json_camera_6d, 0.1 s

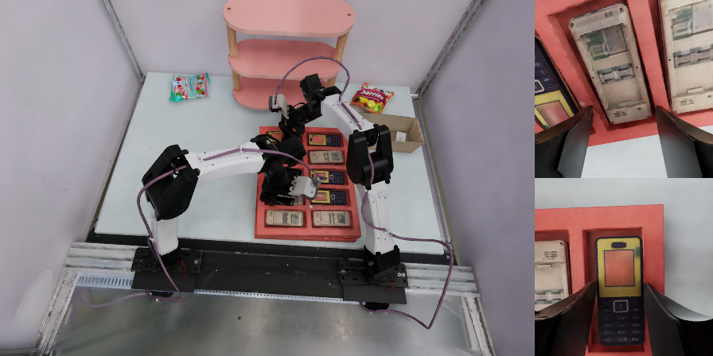R 56 -153 1075, -73 29 62, 5 -88 48, 49. L 27 51 961, 29 51 81, -28 85 -44, 64. Camera 946, 2 -47 -88
{"right": {"position": [0.056, -0.153, 1.075], "rotation": [-0.684, -0.377, -0.625, 0.049, -0.878, 0.476], "gripper": 0.049}, "left": {"position": [0.027, 0.051, 0.961], "rotation": [0.915, 0.102, -0.390, -0.283, 0.852, -0.440], "gripper": 0.064}}

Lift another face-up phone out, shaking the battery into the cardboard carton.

{"right": {"position": [0.057, -0.144, 1.081], "rotation": [-0.742, -0.354, -0.569, 0.041, -0.871, 0.489], "gripper": 0.006}, "left": {"position": [0.028, 0.038, 0.937], "rotation": [0.892, 0.096, -0.442, -0.287, 0.875, -0.389], "gripper": 0.063}}
